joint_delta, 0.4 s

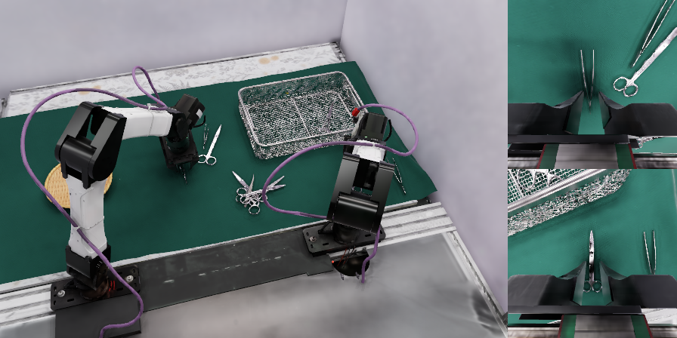R joints -32 53 16 -17 -8 -11, 186 -402 18, 58 -19 -79, -31 -95 1, 29. L joints -43 112 72 -33 -17 -44, 311 58 17, 42 2 -91, 8 -100 1, 34. Camera -510 49 1008, 60 -14 -78, -23 -97 0

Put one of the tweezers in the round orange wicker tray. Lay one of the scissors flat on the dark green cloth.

R502506506491502503501 L500501503496500499499
